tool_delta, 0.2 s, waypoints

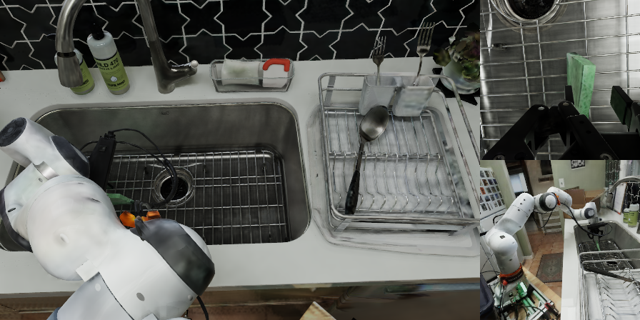R -375 895 454, 20 97 10, -7 11 -99, 44. Camera 778, -1 85 53, 100 2 0

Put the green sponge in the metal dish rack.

R498497514502497503500
